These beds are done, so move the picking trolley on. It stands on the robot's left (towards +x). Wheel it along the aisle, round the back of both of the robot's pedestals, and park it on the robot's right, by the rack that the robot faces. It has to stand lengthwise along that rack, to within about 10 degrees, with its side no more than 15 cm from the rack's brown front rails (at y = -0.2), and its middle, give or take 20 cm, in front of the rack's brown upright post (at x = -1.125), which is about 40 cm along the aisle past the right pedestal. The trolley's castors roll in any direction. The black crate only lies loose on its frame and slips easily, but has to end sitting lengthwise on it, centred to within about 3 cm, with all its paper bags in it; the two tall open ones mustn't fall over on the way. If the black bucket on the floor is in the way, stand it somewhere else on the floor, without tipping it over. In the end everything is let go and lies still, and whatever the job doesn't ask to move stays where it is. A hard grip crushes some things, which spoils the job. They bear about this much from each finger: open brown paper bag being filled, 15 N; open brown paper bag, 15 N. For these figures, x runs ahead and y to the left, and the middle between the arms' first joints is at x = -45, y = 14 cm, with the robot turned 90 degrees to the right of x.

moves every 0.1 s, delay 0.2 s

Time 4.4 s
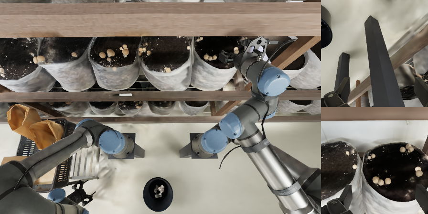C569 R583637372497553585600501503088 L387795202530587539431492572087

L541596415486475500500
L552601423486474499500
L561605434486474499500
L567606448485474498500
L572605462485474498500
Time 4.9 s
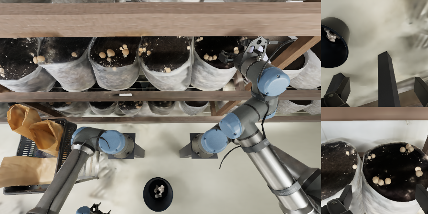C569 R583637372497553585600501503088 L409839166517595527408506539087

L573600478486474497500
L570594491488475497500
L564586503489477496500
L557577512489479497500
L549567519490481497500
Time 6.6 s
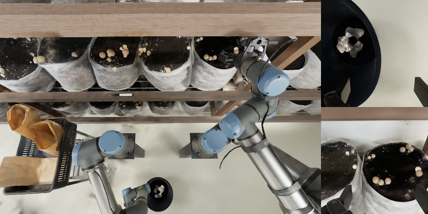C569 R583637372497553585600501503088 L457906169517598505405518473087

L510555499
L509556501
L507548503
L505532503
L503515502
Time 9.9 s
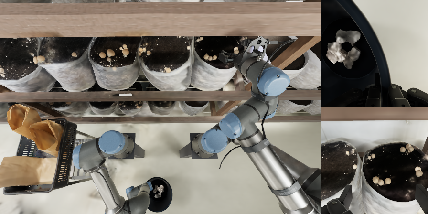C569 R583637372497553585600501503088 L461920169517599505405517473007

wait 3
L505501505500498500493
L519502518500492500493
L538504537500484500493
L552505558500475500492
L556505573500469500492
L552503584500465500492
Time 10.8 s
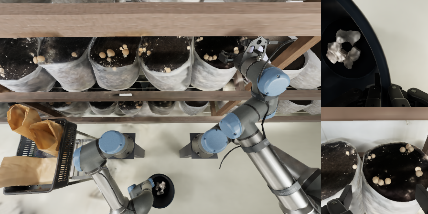C569 R583637372497553585600501503088 L475921183515598508413517453007

L543502589501464500492
L531499588501465500492
L519498581500467500492
L509496569500471500492
L502496552500477501492
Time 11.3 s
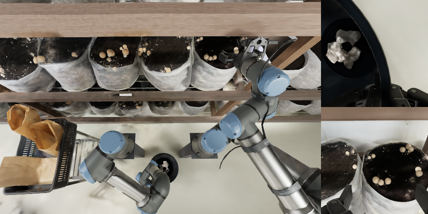C569 R583637372497553585600501503088 L490921218510598515446518417007

L499497532500485501492
L498499514500493500492
L499500503
hold
hold
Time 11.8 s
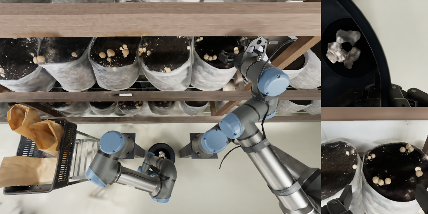C569 R583637372497553585600501503088 L491920232506598516466517408007

hold
L503500504500499500492
L512500515500495500492
L523501530500489500492
L530501545500484500492
L532502557500480500492
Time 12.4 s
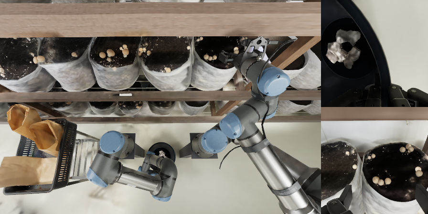C569 R583637372497553585600501503088 L496920239505598517474517405007

L529502564500479500492
L523502566500479500492
L516501561500482500492
L509501550500485500492
L504501533500490500492
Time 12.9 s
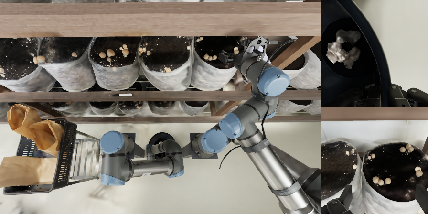C569 R583637372497553585600501503088 L506921267499598518505518402007

L501501515500495500492
L500500503
L500500499
hold
hold
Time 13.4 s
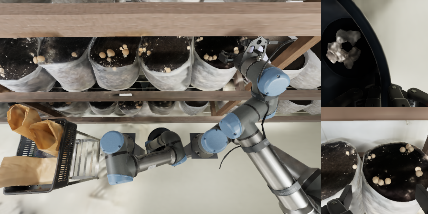C569 R583637372497553585600501503088 L507921273498598518511518402007

hold
L500504500
L500508500
L500510500
L499509500
L499508500
L500508500
L500507500
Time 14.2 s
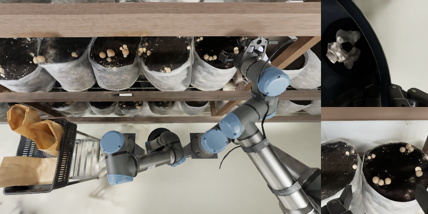C569 R583637372497553585600501503088 L507925273498598518511518402007

L500506500
L499505500
L500505500
L499505500
L500505500
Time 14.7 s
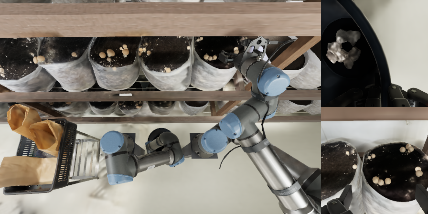C569 R583637372497553585600501503088 L507927273498598518511518402007

L499504500
L500503500
L499503500
L500503500
L500503500
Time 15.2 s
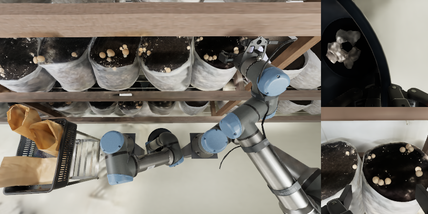C569 R583637372497553585600501503088 L507929273498598518511518402007

L500503500
L499503500
L499503500
L499503500
L500503500
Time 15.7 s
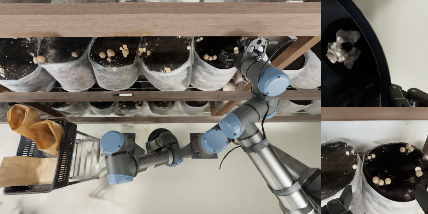C569 R583637372497553585600501503088 L507930273498598518511518402007

L500503500
L500503500500500500540
L500502500500500500540
L499501500500500500540
L499500499499500500540
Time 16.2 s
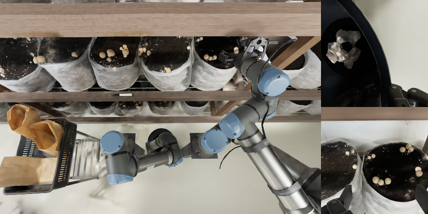C569 R583637372497553585600501503088 L507931273498598518511518402027

L499500499499500500540
L499500499499500500540
L500500500500500500527
L500500500500500500515
hold
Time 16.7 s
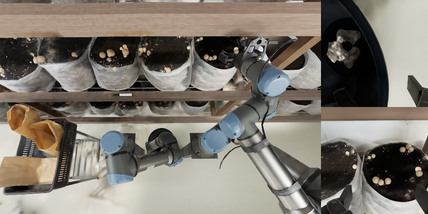C569 R583637372497553585600501503088 L507931273498599517511517402085

hold
hold
L501492499
L501474496
L502457493
L502459493
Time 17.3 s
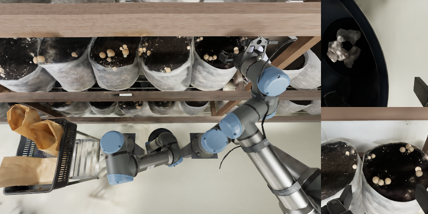C569 R583637372497553585600501503088 L507926272498599517511517402087

L502478496
L501494499
hold
hold
hold
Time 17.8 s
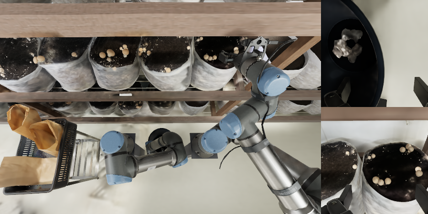C569 R583637372497553585600501503088 L506918270498598518510518402087

L499500499501501501500
L494500495502502503500
L486501489504504506500
L478500485507506509500
L471499483510509512500
L467496484514511513500
L465492485517514512500
L465487488520516510500
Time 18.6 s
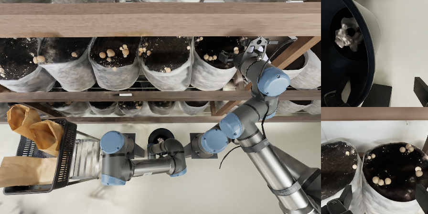C569 R583637372497553585600501503088 L495917264485593533494532406087

L467482491522518508500
L472478494523520506500
L477474496524522503500
L483472496523523500500
L489471494521523497500
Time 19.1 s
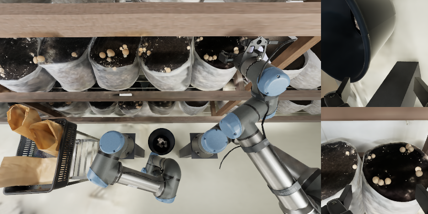C569 R583637372497553585600501503088 L482908260492574567463560429087

L494471492519523496500
L497473491516521495500
L498477491513518495500
L499482492509514495500
L500489495505509497500
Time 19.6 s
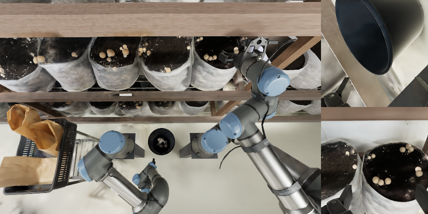C569 R583637372497553585600501503088 L479896256521553582450578462087

L500495497502504499500
hold
hold
hold
hold
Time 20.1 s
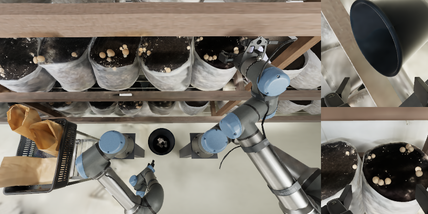C569 R583637372497553585600501503088 L479894255526550582449580468087

L499501497
L496504488499501503500
L492508474499502506500
L485510459498504511500
L476511446498505514500
L464509436498506517500
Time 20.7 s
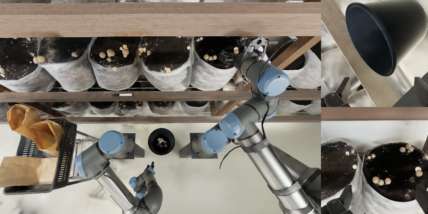C569 R583637372497553585600501503088 L477897248525553581443576468087

L451505428499506518500
L436498423500506520500
L421489421501507522500
L404479424503507523500
L389467430504507523500
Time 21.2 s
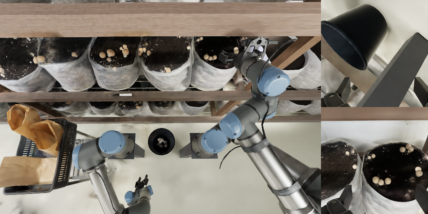C569 R583637372497553585600501503088 L453898215515560579421555473087

L376457440505506522500
L366447452506506521500
L359439466508505520500
L409458482505503512500
L410455492506503511500
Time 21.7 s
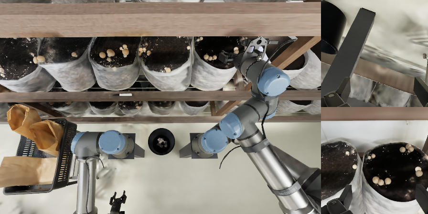C569 R583637372497553585600501503088 L397878189502556583405526485087

L401447500506503511500
L367427506509504515500
L381430515508503512500
L397437521507502510500
L416447522505502508500
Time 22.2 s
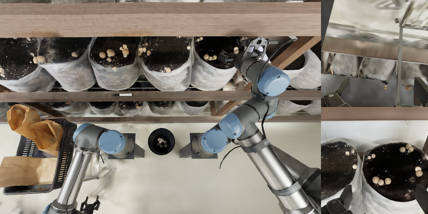C569 R583637372497553585600501503088 L348852188496546588401508491087

L438459519504501506500
L462475512503501503500
L484489505
L496497501
hold
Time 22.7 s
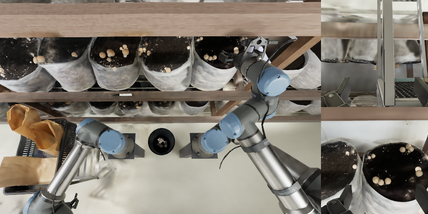C569 R583637372497553585600501503088 L322835195494541591400501493087

hold
hold
hold
L499501506502500501500
L498502511504500501500
L497503516506500500500
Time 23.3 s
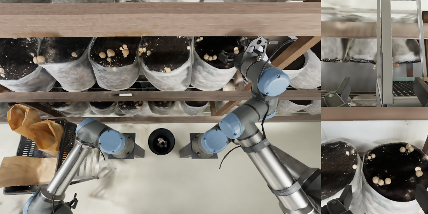C569 R583637372497553585600501503088 L322835196494540591400500493087

L496504517506500500500
L496503517506500500500
L497503517506500500500
L497503517506500500500
L497503516505500500500
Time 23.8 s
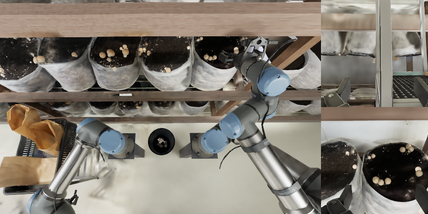C569 R583637372497553585600501503088 L320836203494532595400500493087

L497503514505500500500
L498503512504500500500
L498503512504500500500
L498502511504500500500
L498502511504500500500
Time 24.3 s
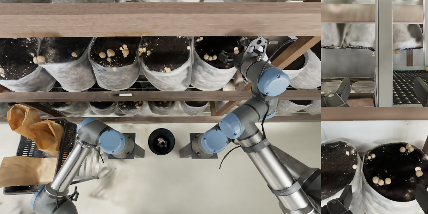C569 R583637372497553585600501503088 L319837208494525597400500493087

L498502509503500500500
L499502508502500500500
L499502507502500500500
L499501507503500500500
L499501507
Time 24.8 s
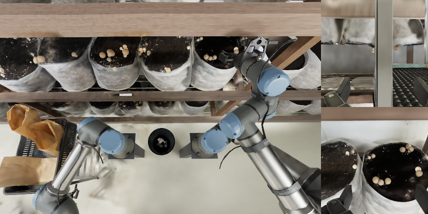C569 R583637372497553585600501503088 L318837212494521598400500493087

L499501506
L499502505502500500500
L499501504
L499501504
L500501505
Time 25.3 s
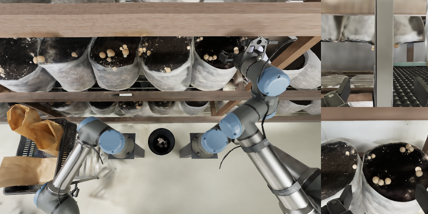C569 R583637372497553585600501503088 L318838215494518598400501493087

L499500503501500500500
L499500502
L499500502
L500501504501500500500
L500501504
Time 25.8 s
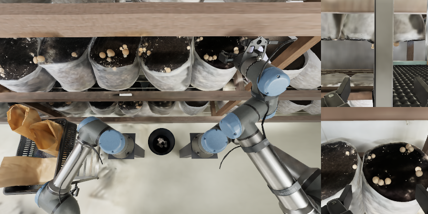C569 R583637372497553585600501503088 L317838216494517598400501493087

L499501504502500500500
L499501504
L499501504
L500501504
L499501502501500500500
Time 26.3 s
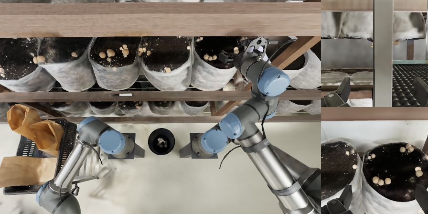C569 R583637372497553585600501503088 L317838217494515599400501493087

hold
hold
hold
hold
hold
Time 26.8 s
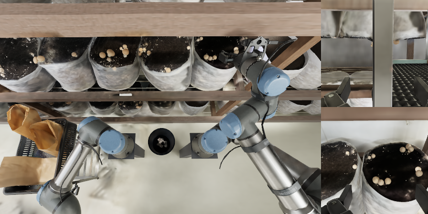C569 R583637372497553585600501503088 L317838218494514599400501493087

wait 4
L500499500500500500460
L500500500500500500460
L500500500500500500460
L500499499500500501460
L500500500500500500460
L500500500500500500460
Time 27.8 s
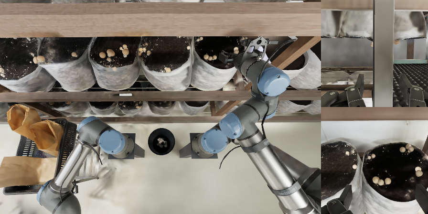C569 R583637372497553585600501503088 L317838218494514599400501493043

L500500500500500500473
L500500500500500500480
L500500500500500500480
L502500500500500500480
L503500500
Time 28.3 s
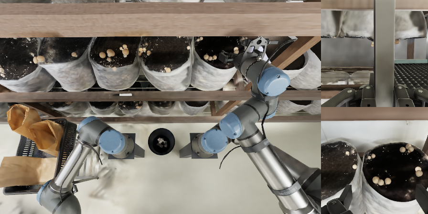C569 R583637372497553585600501503088 L317838218494514599400501493020

L507500501500498500490
L509500500
L513500501500496500490
L514500500500495500490
L517500501500494500490
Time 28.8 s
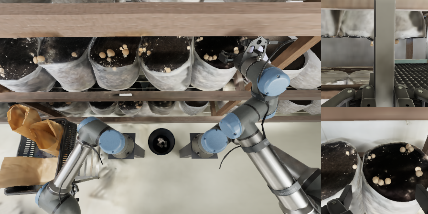C569 R583637372497553585600501503088 L320838218491514599400501491020

L516500500499495500490
L517500501499495500490
L517500501500495500490
L517499501500495500490
L515499500500495500490
